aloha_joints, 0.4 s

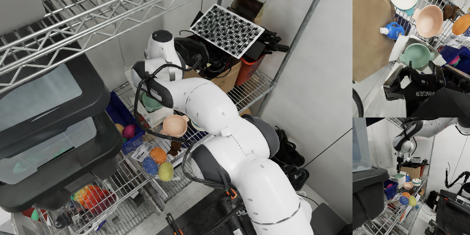R joints -4 58 -6 -57 12 123 -45, 817 -82 195, 16 6 -99, -54 84 -3, 60. Camera 181 236 1098, 44 -30 -85, -56 -83 1
[-0.062, 1.006, -0.105, -1.002, 0.203, 2.153, -0.792, 0.68]

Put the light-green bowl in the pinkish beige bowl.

[-0.072, 1.120, -0.093, -0.942, 0.212, 2.229, -0.802, 0.68]
